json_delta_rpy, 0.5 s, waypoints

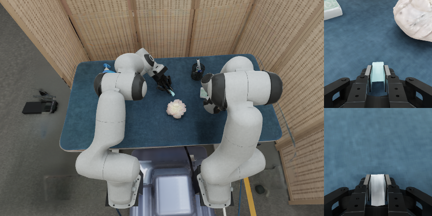R 431 -368 28, -8 -50 -86, -99 15 0, 18. L 564 -16 33, -47 -60 -64, -79 62 0, 16. Camera -148 20 1126, 46 1 -89, 0 -100 -2

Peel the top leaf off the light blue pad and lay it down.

{"right": {"position": {"x": 10.1, "y": 40.0, "z": 70.0}, "rotation": {"roll": 14.0, "pitch": -1.9, "yaw": -0.1}, "grip": 0.00}, "left": {"position": {"x": 0.0, "y": 10.0, "z": 40.0}, "rotation": {"roll": 12.6, "pitch": 11.8, "yaw": 20.0}}}
